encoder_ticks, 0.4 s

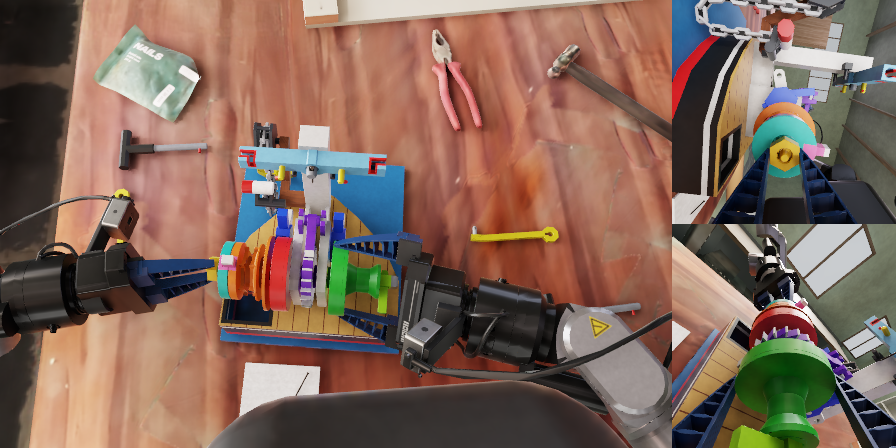R joints 3 -44 18 -118 69 -40 -41, 314 -29 136, 35 92 -16, 64 -11 76, 90. L joints -38 66 -68 -74 5 -72 -53, 336 138 135, 11 -99 -3, 13 -1 99, 28. Camera 134 -7 775, 37 -3 -93, -7 -100 0
2082,1549,2251,704,2828,1598,1581,90,1614,2797,1274,1209,2103,1232,1444,28

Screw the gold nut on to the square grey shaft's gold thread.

2082,1549,2251,704,2828,1598,1581,74,1670,2696,1391,1330,2040,1125,1694,12
